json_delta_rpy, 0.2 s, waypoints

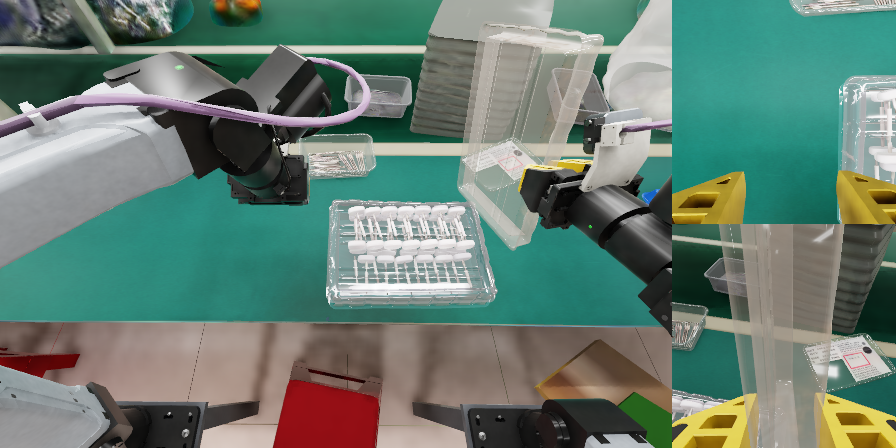R 325 -287 243, 92 12 -38, 15 -99 7, 24. L 330 86 186, 40 1 -91, 1 -100 0, 42. Camera 59 -6 560, 49 1 -87, 1 -100 0

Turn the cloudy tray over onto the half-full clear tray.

{"right": {"position": {"x": 17.0, "y": 16.0, "z": 28.8}, "rotation": {"roll": -13.3, "pitch": -10.1, "yaw": -0.9}, "grip": 0.00}, "left": {"position": {"x": -0.1, "y": 0.0, "z": 0.0}, "rotation": {"roll": 0.1, "pitch": 0.1, "yaw": 0.0}, "grip": 0.46}}
